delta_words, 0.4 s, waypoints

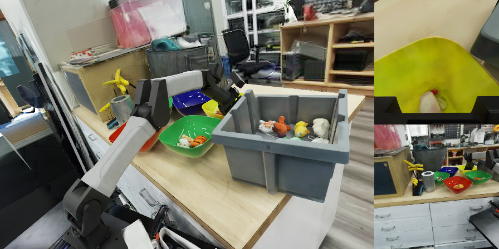R 112 415 767, 68 72 14, 6 13 -99, 34. Camera 437, -11 46 88, 98 22 0

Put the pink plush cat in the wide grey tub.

R up 89 away 5 tipaway 6 tipright 5 close 3
